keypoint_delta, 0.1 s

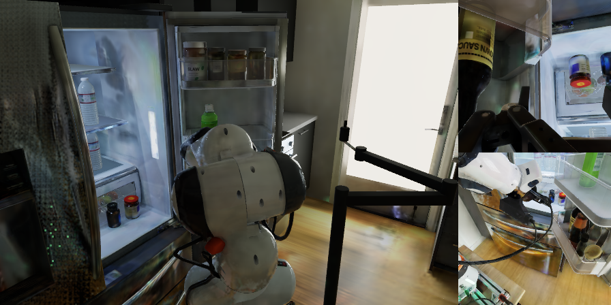R -103 538 1074, -46 67 58, -79 -1 -61, 67. Camera 789, 0 34 94, 100 0 0

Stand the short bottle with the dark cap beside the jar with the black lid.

R538500498490492501499493505
